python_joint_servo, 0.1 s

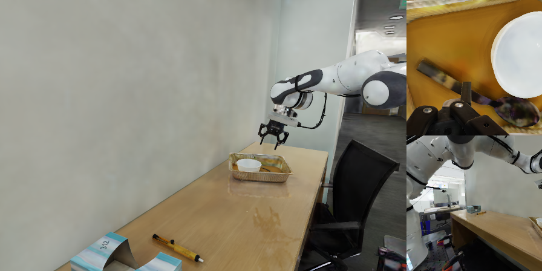R joints -19 44 -18 -70 28 120 26, 701 -376 174, 26 10 -96, 91 29 28, 70. Camera 314 767 499, 55 -80 -23, -82 -57 1
arm.servo_j([-0.335, 0.761, -0.323, -1.223, 0.497, 2.098, 0.462])
arm.gripper.move(0.070)

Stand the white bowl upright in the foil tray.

arm.servo_j([-0.318, 0.751, -0.338, -1.243, 0.493, 2.111, 0.472])
